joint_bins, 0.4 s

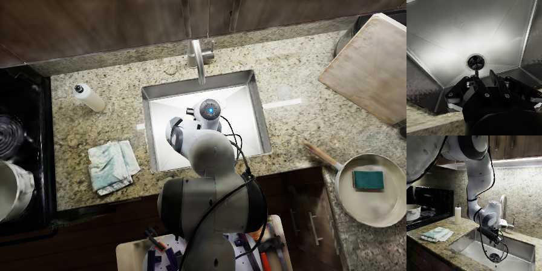R joints -21 38 10 -121 6 174 -2, 613 -119 -8, 25 4 -97, 28 95 11, 37. Camera 276 -63 1115, 21 -4 -98, -18 -98 0

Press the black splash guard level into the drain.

119 164 140 158 126 131 117 108
